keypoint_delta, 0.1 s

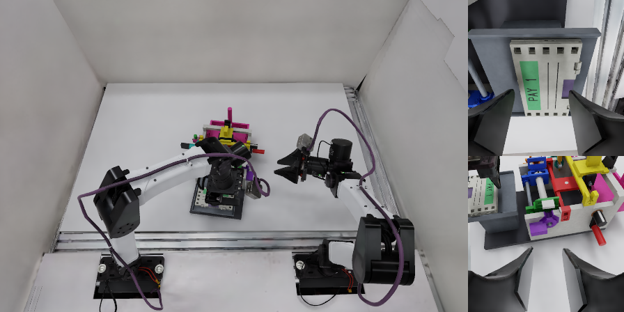R 144 785 447, -94 18 30, 30 1 95, 32. L -53 827 371, 13 99 -2, -14 0 -99, 65. Camera 946, 0 85 53, 100 0 0

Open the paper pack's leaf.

R500500500499500496501500504 L500502501500500496501500505
